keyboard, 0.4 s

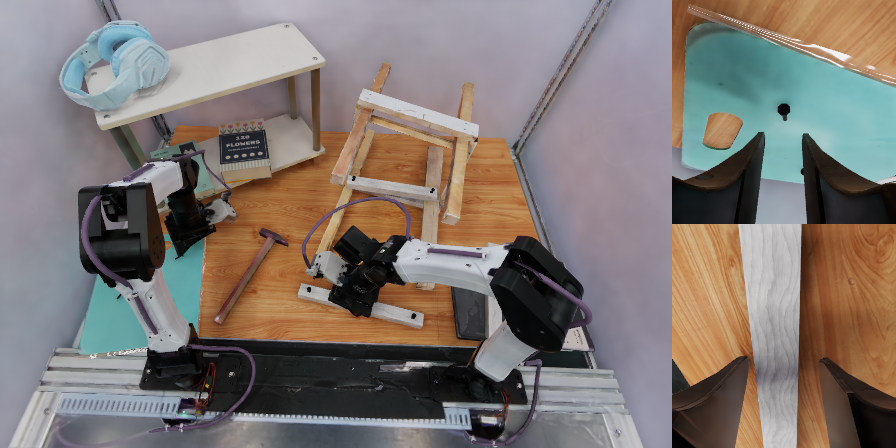R 75 819 344, -33 94 9, 26 0 97, 55. L -364 802 474, -9 99 -7, 53 -1 -85, 23. Camera 846, 2 82 57, 100 -3 0

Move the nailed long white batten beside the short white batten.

R> x1
